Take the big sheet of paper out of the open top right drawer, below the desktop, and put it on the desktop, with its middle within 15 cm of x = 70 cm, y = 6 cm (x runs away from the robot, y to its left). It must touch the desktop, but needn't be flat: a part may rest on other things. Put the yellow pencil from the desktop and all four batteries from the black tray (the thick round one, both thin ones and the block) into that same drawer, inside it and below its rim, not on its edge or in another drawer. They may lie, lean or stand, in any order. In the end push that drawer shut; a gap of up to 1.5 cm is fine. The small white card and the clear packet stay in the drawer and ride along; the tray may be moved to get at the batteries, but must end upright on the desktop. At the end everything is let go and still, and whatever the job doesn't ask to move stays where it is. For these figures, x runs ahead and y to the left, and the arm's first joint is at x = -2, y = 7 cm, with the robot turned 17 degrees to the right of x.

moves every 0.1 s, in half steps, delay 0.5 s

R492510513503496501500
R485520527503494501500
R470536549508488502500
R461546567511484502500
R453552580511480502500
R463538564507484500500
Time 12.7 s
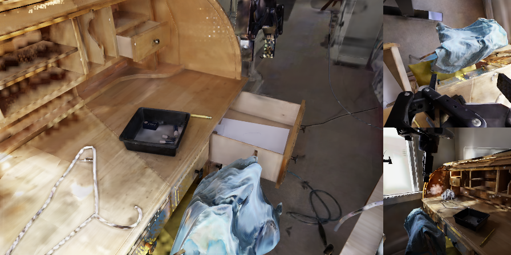C537 R533559378499596471436477427087e630462336

R462536569507484500500
R458538574508482502500
R453542585511480502500
R462534569508484502500
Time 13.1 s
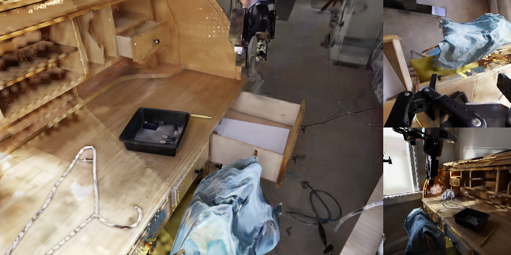C537 R530564383499597474439479423087e626462338

R462536572510484500500
R460538576511484502500
R453544585511482502500
R462534569508484502500
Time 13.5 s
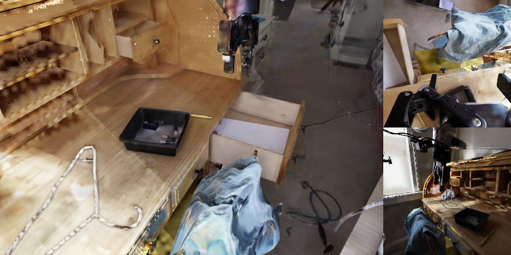C537 R525570391501597478445482418087e618463344

R462538572508484502500
R458540577511482502500
R456542581511482502500
R462534569510484500500
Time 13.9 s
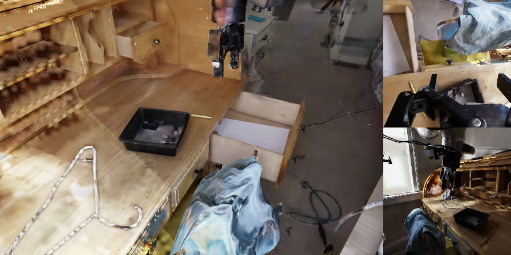C537 R520576398501598482450484415087e612465349

R466532564508486502500
R467526558508486502500
R469522555508488502500
R474518551506488501500
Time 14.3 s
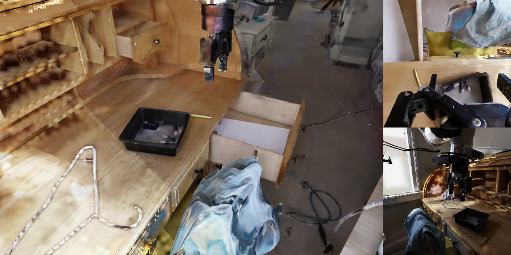C537 R515583408501599486458488410087e604469355

R477514545506490501500
R482512541506490501500
R484510537506492501500
R485508535506492501500
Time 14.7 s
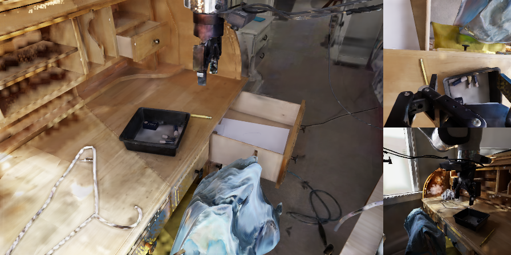C537 R510588415501599490463491408087e599473359

R486508533506492501500
R486508533506492501500
R489504529504494499500
R492502527
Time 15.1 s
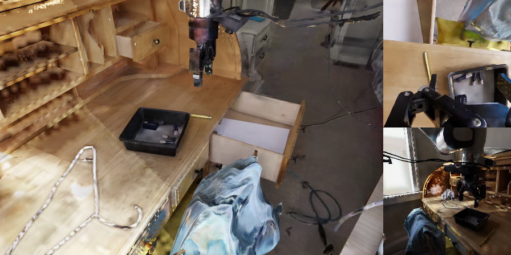C537 R508591419501600491466492406087e595475362

R494498523
R496498519
R498496518
R500496517
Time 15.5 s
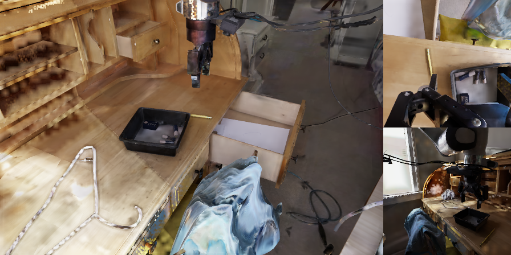C537 R506592421501600493468493406087e594476363

R498496516
R500498510
hold
hold
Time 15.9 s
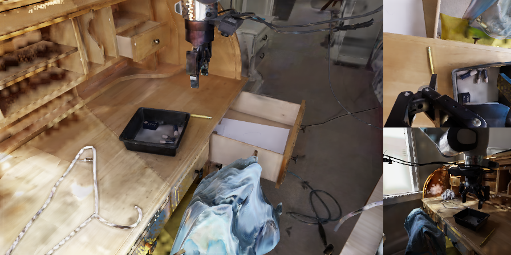C537 R505593422501600493468494405087e593477363

hold
R502500496
R502498496
R502498496
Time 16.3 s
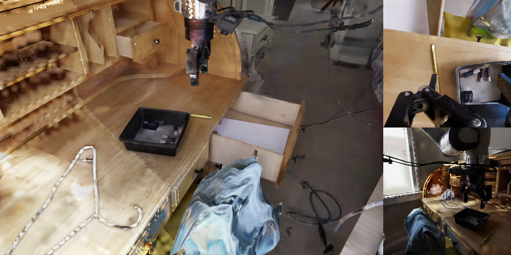C537 R505592424501600494470495405087e593478364

hold
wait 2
R495510503501500502494
R492522510501498502494
R482546524504496502480
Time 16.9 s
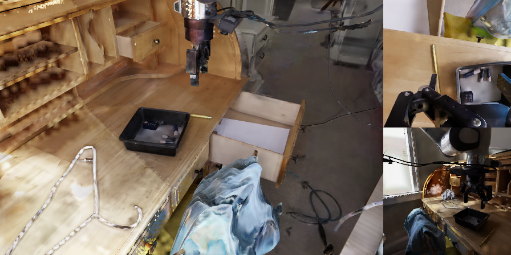C537 R505593424502600494470495405087e593478364

R473570538504496502484
R470572542505496504487
R466582550505496504480
R464580551508496504482
R464574551508496504482
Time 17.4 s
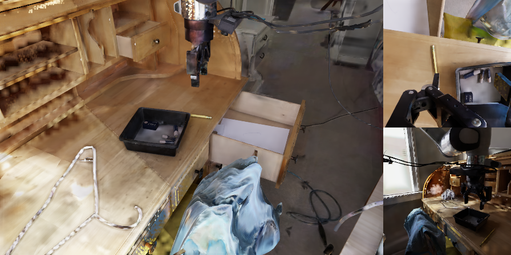C537 R505594424502600494470495405079e592479365

R469554540505498504491
R471546536505498504483
R475538534505498504483
R475536531506498506484
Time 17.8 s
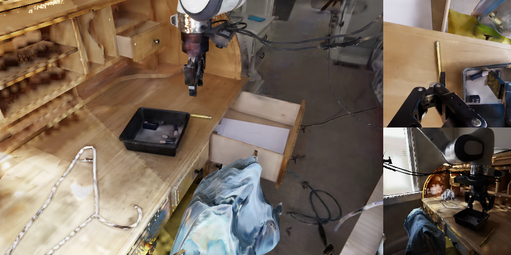C537 R503603428502600495473496404061e587484368

R479534529505498504494
R481530525505498504500
R482526524505498504500
R484524523505498504500
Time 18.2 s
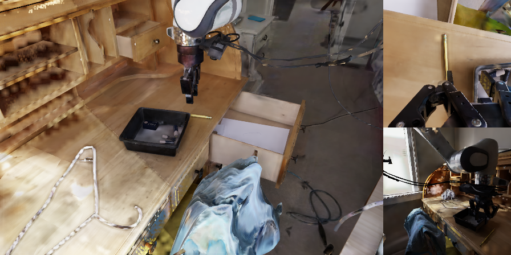C537 R500612433502600497474497403041e582490372

R486522522503498505500
R486522522503498505500
R486518519503500505500
R487514516503500505500
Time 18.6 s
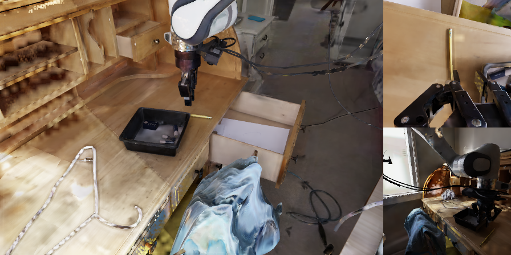C537 R498616435502600498475498403030e580493374

R489510512
R491506511
R492506510
R491504508
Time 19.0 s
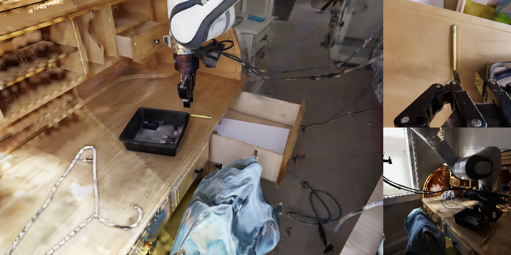C537 R497619437502600498476499403030e579495375

R494506506
R496504505
hold
hold
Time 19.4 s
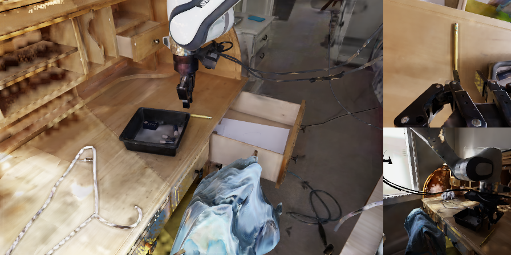C537 R496619438502600499476499403030e578496376

hold
hold
hold
R501510502
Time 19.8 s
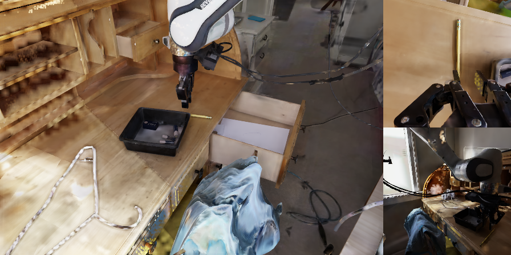C537 R496620439500600500476500403030e578497376

R501522504
R500536507500498500500
R498542508
R497542509
R496534508
R496522505
R496516505
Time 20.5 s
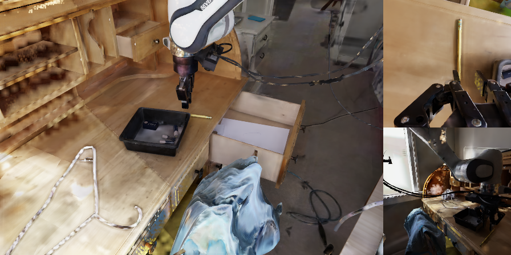C537 R496621439500600500476500403030e578497376

R497514502
R497516502
R498518501
R498518501
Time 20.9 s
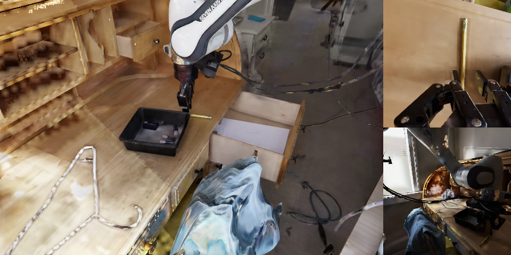C537 R496627440500600500477500403030e577501378

R498514501
R498508501
R498504501
hold
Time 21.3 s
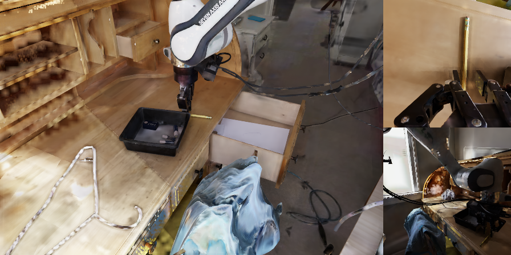C537 R496629440500600500477500403030e576502378

hold
R498500501500500500470
R500500500500500500470
R500502500500500500473
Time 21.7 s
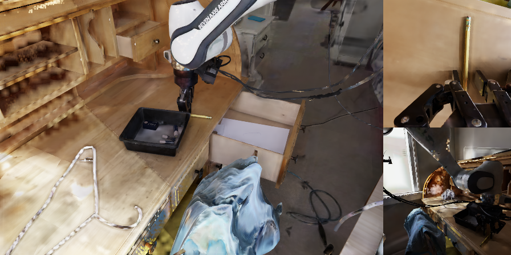C537 R496631440500600500477500403030e575503379

R500502500500500500484
R500500500500500500493
R500500500500500500495
R500500500500500500495
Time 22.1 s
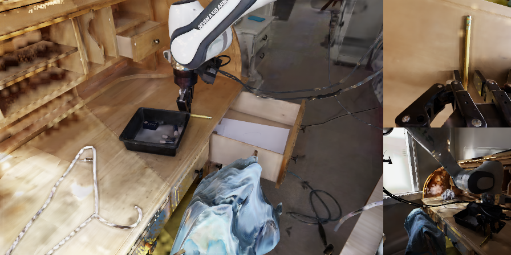C537 R495631440500600500477500403021e575503379

R500500500500500500495
hold
hold
hold
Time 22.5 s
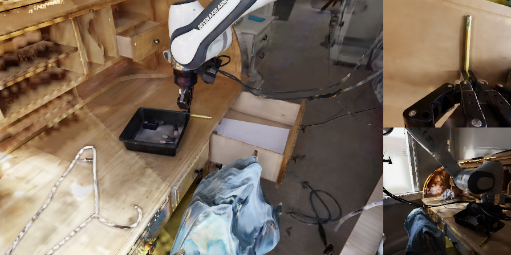C537 R495631440500600500477500403005e575503379

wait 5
R504482499
R506466498
R515422497
R526382492
R554356483
R583348473
R609380465493500497495
R625414459491500497495
R621446457489500498495
R620468452490500500495
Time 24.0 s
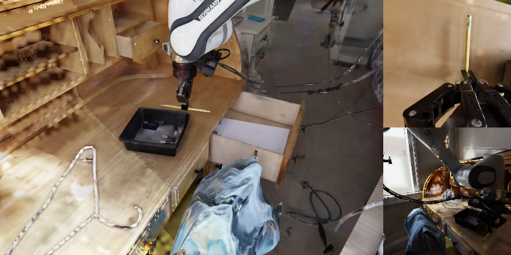C537 R494624442498600501477501403005e578500378

R617478452489500502495
R608482453491500504495
R608482456492502506495
R609480458492502506495
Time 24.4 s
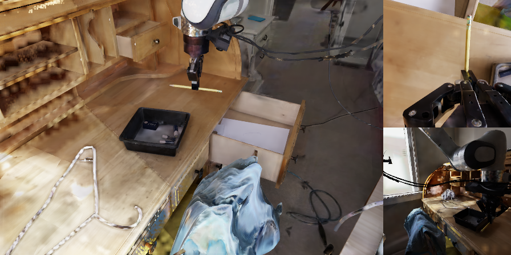C537 R505607443499600501477501403005e586487373

R603480459493502504495
R604488461493502504495
R603498459493502507495
R597504461493502507495
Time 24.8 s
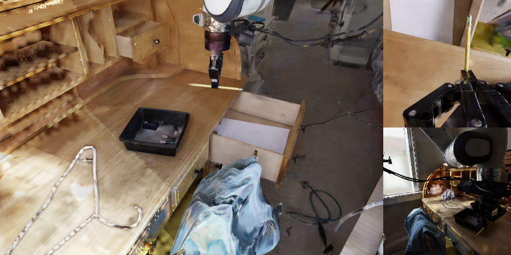C537 R518605441500600497478497403005e593481371

R588524462491502508495
R579542463490504507495
R564544466490504507495
R547560470490506507495
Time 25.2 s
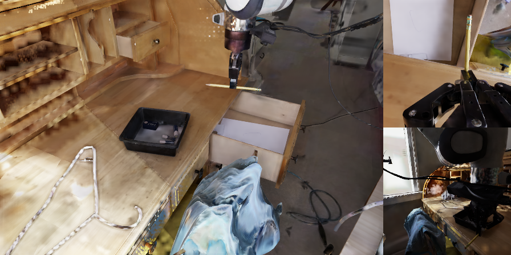C537 R534605438499600494478494403005e601475368

R531572474490506507495
R520572479492506506495
R510582483492506506495
R504588485490506507495
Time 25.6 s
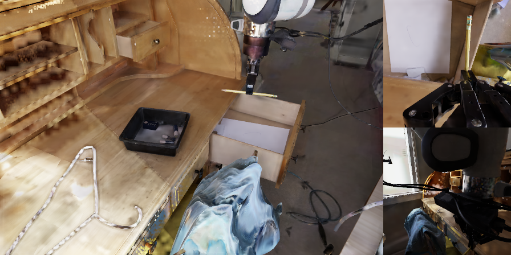C537 R546610436496599490477489403005e605473368

R501580487490506507495
R499584488490506507495
R496586493490506507495
R494578494492506506495
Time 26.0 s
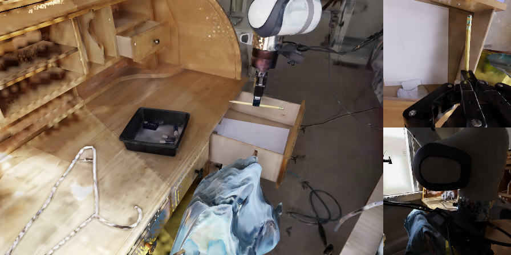C537 R551619434494599486476485404005e604476371

R490582492489508505495
R489586491489510505495
R489578491489510505495
R488582486487514506495
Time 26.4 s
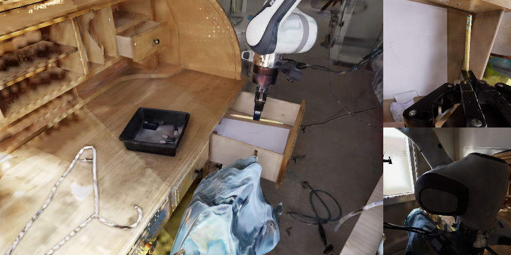C537 R553632432492598481474480405005e600481378

R487580485486518505495
R487576485486518505495
R488552489491514504495
R486544490491512504495
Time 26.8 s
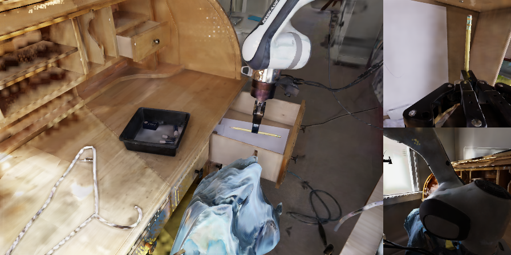C537 R553644431491597477472475407005e597489385

R486534490493512504495
R486530490493512504495
R489528491493512504495
R490524490495510503495
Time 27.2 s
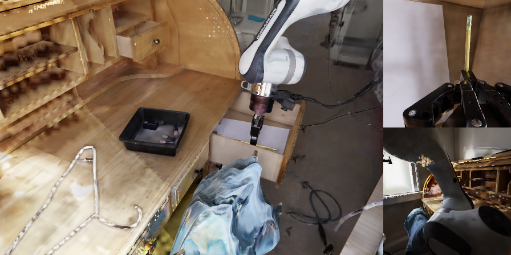C537 R552656428488595472466470411005e595497391

R492520491495508503495
R492518491495508503495
R490516492495508503495
R492516491494508502495
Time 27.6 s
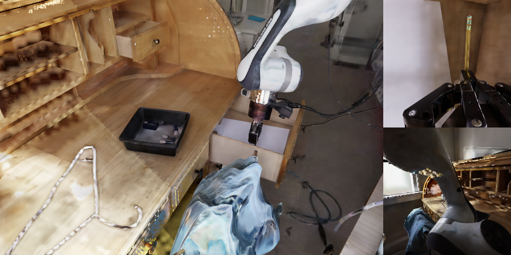C537 R552662427487594469463467413005e594502395

R493512493495508503495
R493506493497508502495
R493500493497506502495
R494496494497506502495
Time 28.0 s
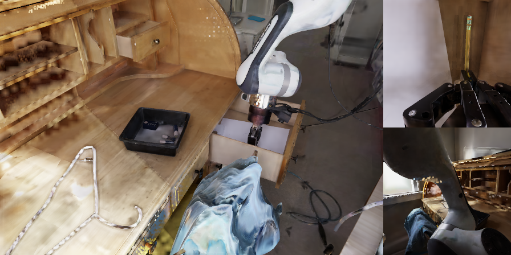C537 R551666427485594468461465415005e594505397

R494496494
R494496494
R496496493
R498496494
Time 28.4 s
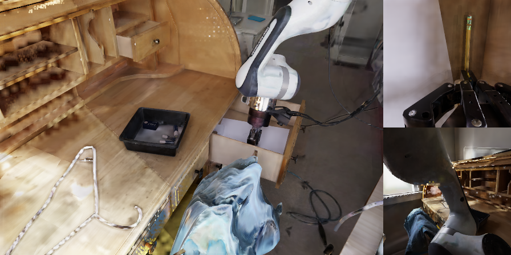C537 R551668426485593467460464416005e594507398

R499498496
R501498494
R502498496
R502498496
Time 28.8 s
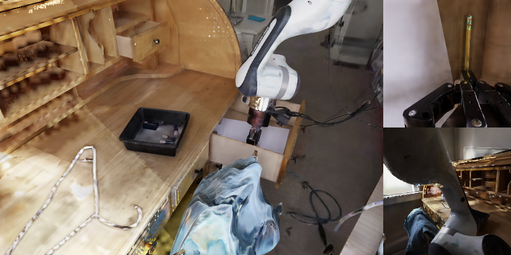C537 R550668426484593467459463417005e594508398

R502498496
R502498496
R502498496
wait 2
R501498494498500501495
R499496491495500503495
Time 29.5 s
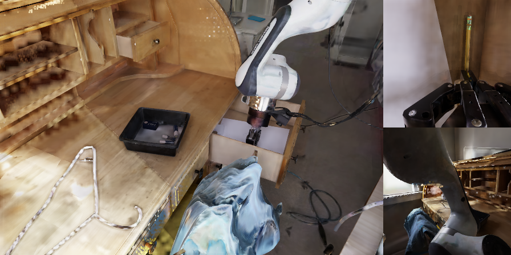C537 R550668426483593466458462417005e594508398

R497496488489500505495
R494496485486498507495
R493496486485498510495
R490498492488498511495
R490502500491498508495
R491506504496498505495
R489508505
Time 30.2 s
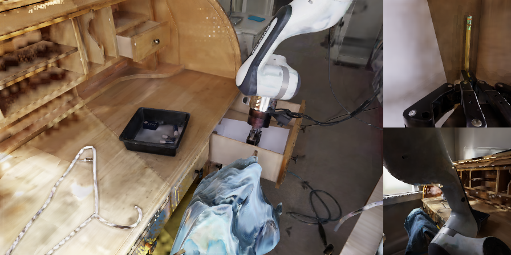C537 R550668423482591463458459419005e595508399

R489508505
R490506507
R493506507
R496504505
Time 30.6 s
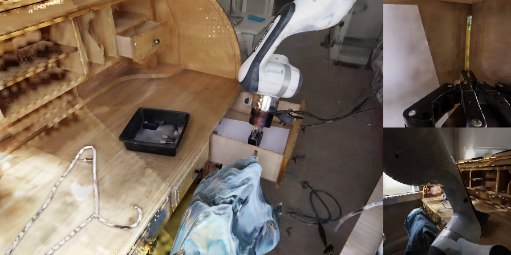C537 R550666421479588457459452422005e598508400

R499504503
hold
hold
hold
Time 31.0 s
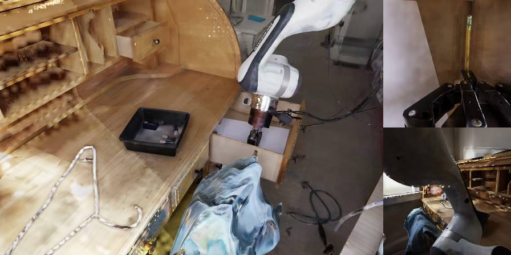C537 R549666421479588457460452422005e598508400

R503498501500500500514
R503498501500500500512
R503498501500500500511
hold
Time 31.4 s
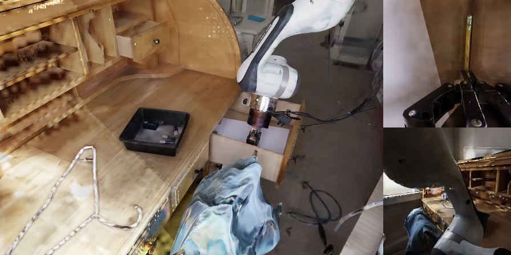C537 R549667422478587457461452422005e598509401

hold
hold
hold
hold
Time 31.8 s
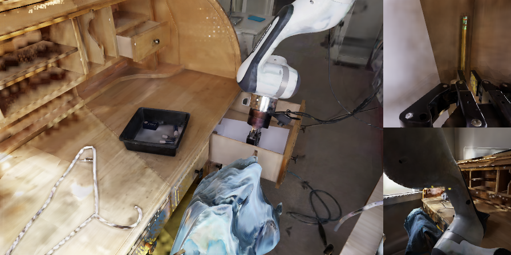C537 R549667422478587457461451422016e598509401

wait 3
R503482508
R506464515
R509424535
R515390550
R510360551505498497500
R506344544508494494500
R498340526513490491500
R494340506515490487500
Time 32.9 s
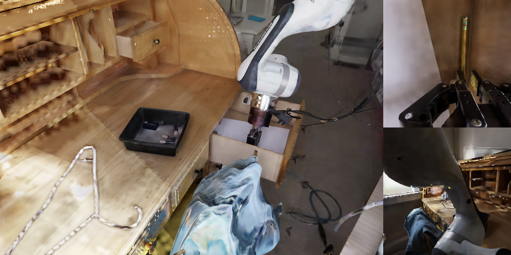C537 R549667422478587456461451422016e598509401

R486346493518488483500
R477352487519488482500
R452366486520488484500
R432382488520490484500
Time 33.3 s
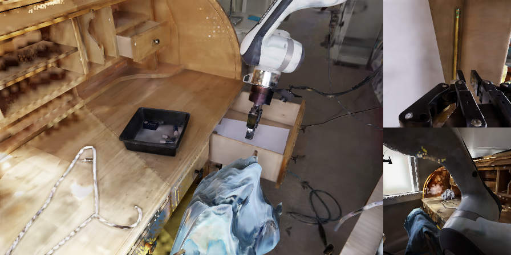C537 R548647432476587458464452420016e601498395

R424418491519492485500
R420446496517494486500
R419468502514496488500
R442488508509498489500
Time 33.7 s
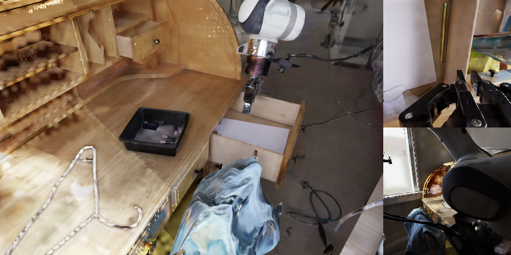C537 R543623434481591463469459414016e603485384

R439498510509498489509
R429506512509498489509
R411510512509498489507
R425512510508500490500
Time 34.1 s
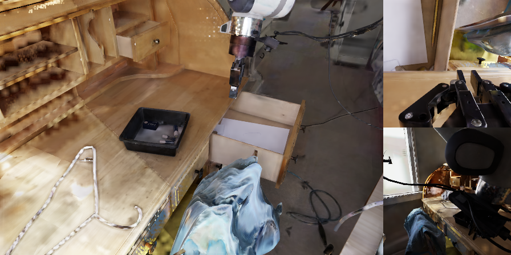C537 R530609432486594470473467410016e601479376

R420512511509500492509
R417512513509500492509
R405510513510500490508
R423510511509500492500
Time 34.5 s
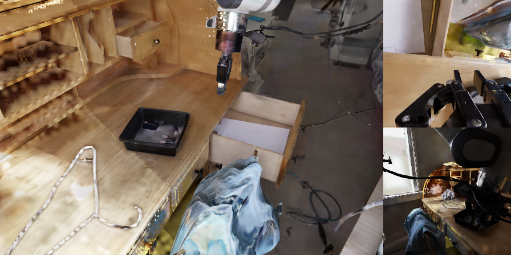C537 R521605432489596473475471408026e598481375

R417512510509500492500
R414512512509500492500
R410512513512500492500
R420512513510500493500
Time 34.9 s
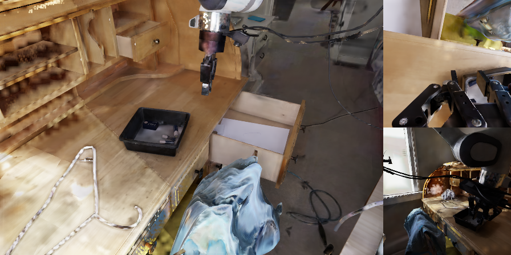C537 R511605431491596475477473407035e593484376

R432526510509502492500
R447536511507502493500
R457540512507504493500
R465540512508504494500
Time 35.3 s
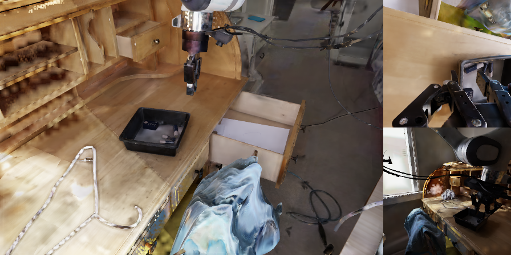C537 R498605431493597477479476405034e587490377

R471534510508504494500
R472528509508504494500
R473526511508504494500
R475524510508504494500
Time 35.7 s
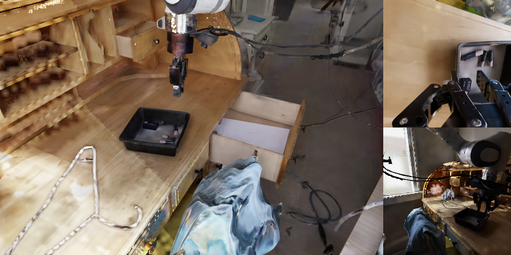C537 R489606430494598479480478404034e582495378

R475526510508504494500
R480524509508504494500
R482520510508504494500
R488516511508504494500
